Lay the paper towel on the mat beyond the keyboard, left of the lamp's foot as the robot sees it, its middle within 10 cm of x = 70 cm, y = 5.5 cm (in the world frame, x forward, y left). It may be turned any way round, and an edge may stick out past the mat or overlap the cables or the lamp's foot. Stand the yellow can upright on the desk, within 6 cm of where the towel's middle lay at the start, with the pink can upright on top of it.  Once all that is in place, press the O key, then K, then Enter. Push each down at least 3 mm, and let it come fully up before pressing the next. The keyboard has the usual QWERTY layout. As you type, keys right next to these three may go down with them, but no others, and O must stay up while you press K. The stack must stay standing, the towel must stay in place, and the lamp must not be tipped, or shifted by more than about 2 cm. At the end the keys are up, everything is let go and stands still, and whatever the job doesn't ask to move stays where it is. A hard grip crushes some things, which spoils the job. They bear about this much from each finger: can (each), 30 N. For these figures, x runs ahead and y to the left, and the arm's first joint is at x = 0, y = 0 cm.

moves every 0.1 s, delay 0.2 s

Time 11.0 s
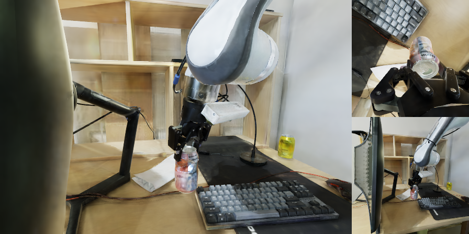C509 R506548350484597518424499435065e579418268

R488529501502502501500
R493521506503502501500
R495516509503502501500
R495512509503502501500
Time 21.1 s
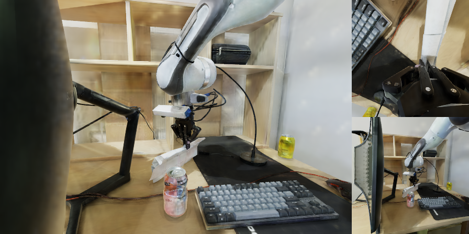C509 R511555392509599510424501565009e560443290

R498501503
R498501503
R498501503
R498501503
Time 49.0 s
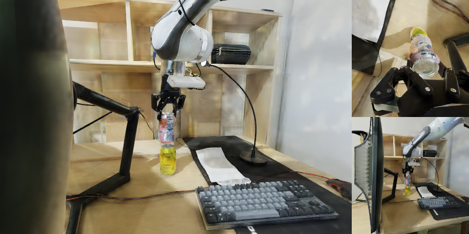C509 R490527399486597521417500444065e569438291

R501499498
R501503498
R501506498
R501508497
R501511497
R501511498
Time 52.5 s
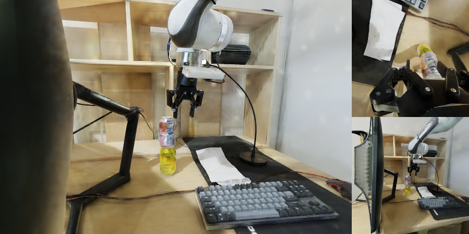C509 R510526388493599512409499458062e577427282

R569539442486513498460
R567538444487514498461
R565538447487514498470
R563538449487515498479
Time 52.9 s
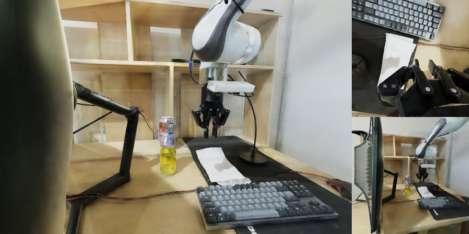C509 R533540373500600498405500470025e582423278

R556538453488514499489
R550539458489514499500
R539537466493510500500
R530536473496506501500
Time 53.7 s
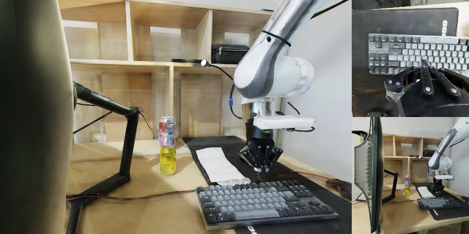C509 R565565351505598480400503491000e588421278

R498505501500498503500
R497500503500498503500
R496499503499498503500
R497499502499498503500
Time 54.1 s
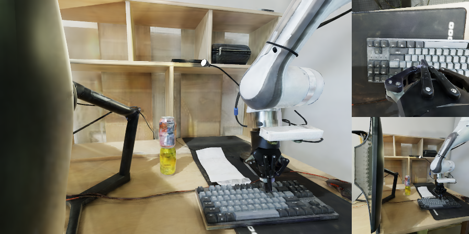C509 R567570348504598480400503492000e589422280

R497499502
R497499502
R497500502
R497500501
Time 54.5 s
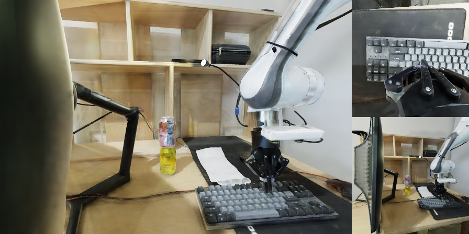C509 R567569349503598480400501491000e589422280

hold
hold
hold
hold
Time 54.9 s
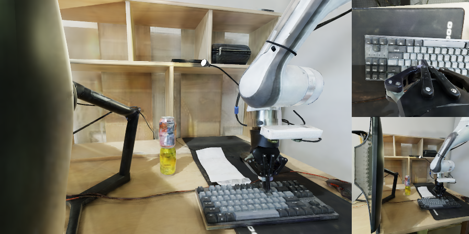C509 R566569349502598480400500490000e589422280

hold
hold
hold
hold
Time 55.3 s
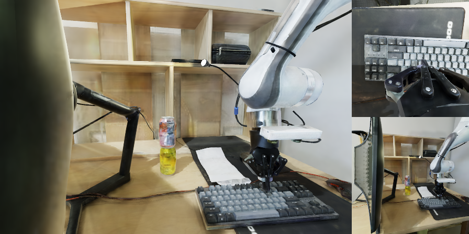C509 R566570349502598480400500490000e589423280

hold
R500504499
R500510499
R499513500
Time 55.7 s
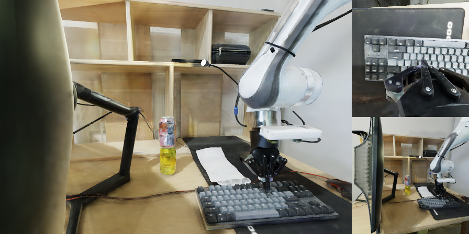C509 R566570349502598479400500490000e589423281

R499515501
R499514503
R499513504
R499511505
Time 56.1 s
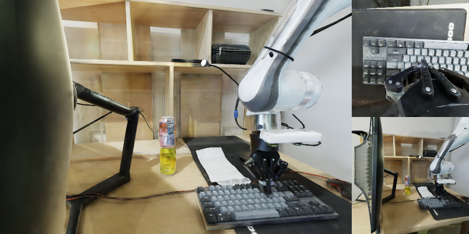C509 R567572348502597477400500490000e589424282

R499509505503501500500
R499508505503501500500
R499507505503501500500
R499507506504501500500
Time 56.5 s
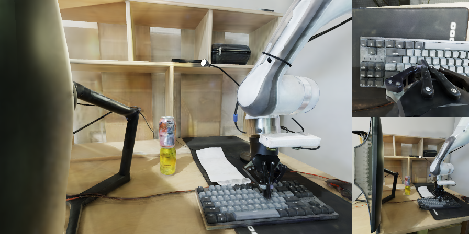C509 R567575348503597476400500490000e588425284

R499507506504501500500
R499506505503501500500
R499505505503501500500
R499496504503501500500
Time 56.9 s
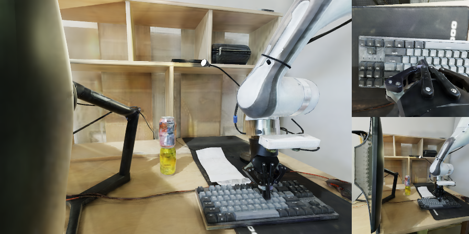C509 R567576348502597477400500490000e588426284

R499488504503501500500
R493488494503501500500
R487489482
R488495480
R493500482
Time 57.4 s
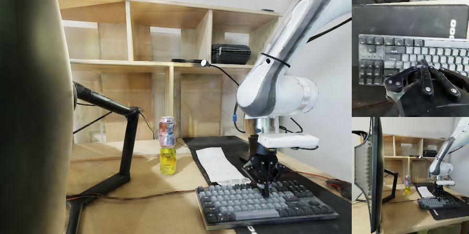C509 R566575349502597478401500490000e588425284

R498503488503502499500
R500505493503502499500
R500505496504502499500
R500506497504502499500
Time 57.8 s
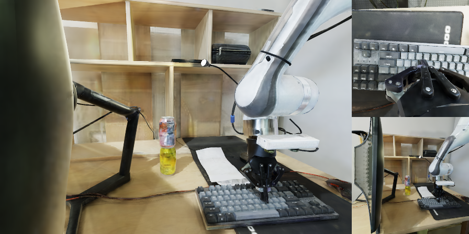C509 R563575345502597476401499489000e588425283

R500506498504502499500
R500507498504502499500
R500507498503502499500
R500507498503502499500
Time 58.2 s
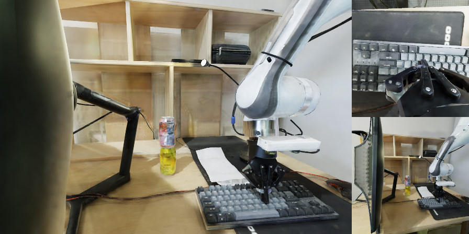C509 R563576344502597477401499489000e588425283

R500506498503502499500
R499505499504502499500
R499497499504502499500
R499489499504502499500
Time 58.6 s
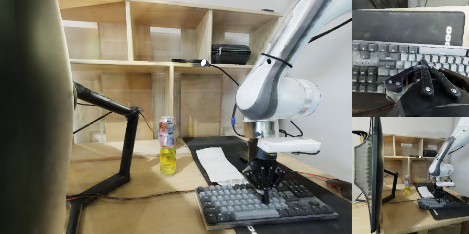C509 R563576344502597476401499489000e588425283

R511486499503502499500
R522484500503502499500
R543486500
R560489500
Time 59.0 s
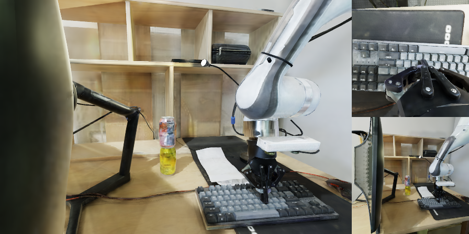C509 R564575345502597478401499490000e588424283

R563492499
R558495499
R538499498
R519502497502497499500
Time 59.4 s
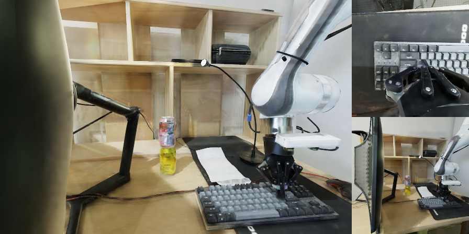C509 R578574347501598478400500493000e592423282

R507504497502496499500
R503505497502496499500
R503506498502497499500
R503507499503497499500
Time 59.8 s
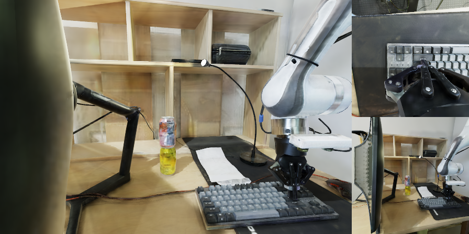C509 R584575346501597477400499494000e594423282

R502507500503497499500
R502507500503497499500
R502506500502497499500
R502505500502497499500
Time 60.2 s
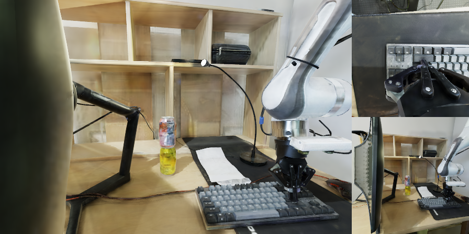C509 R585576346501597478400499493000e594423283

R502505500502497499500
R502505500502497499500
R502497500502497499500
R502489500502497499500
R502478500502498499500
R502467500502498499500
R503455495501498499540
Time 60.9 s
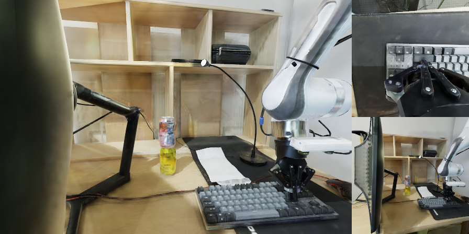C509 R585576346501598478400499493000e594423282

R504445489500498499540
R505441483500498499540
R505440479500498499540
R506448478500498499540
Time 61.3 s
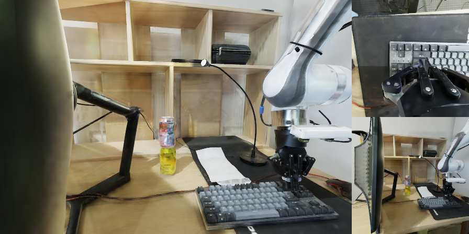C509 R584567348501598479400499492016e595420277

R506456479500498499540
R506471483500498499540
R505482486500498499540
R505490488499499499533
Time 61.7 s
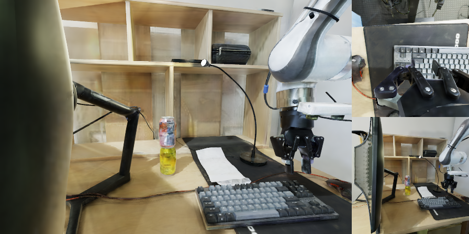C509 R585553345501598480400499492050e596414266

R505493490499499499524
R505494491499499499516
R504493492499499499507
R504493494
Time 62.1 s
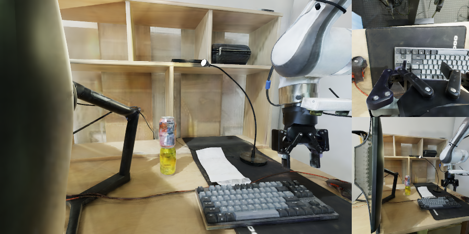C509 R585552343501598480400499492085e596413263

R503494496
R502496497
R501498498
hold
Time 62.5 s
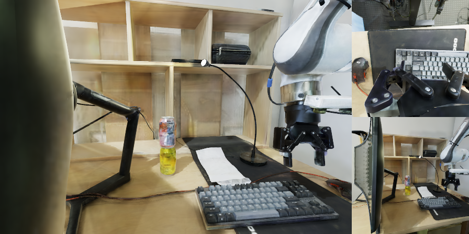C509 R586550342501598479400500491088e597412262

hold
R499501501
R500501502
R500501502
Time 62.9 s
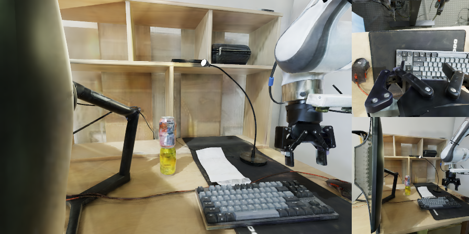C509 R586550341502598479400500491088e597412261

R500501502
R500501502
R500501502
R500501502
R500501502
R500501502
R500501502
R500501502
R500501502
R500501502
R500501502
R500501502
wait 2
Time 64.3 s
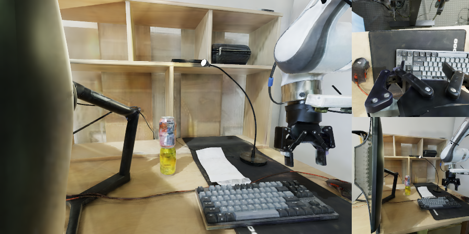C509 R586550341502598479400500491088e597412261

done
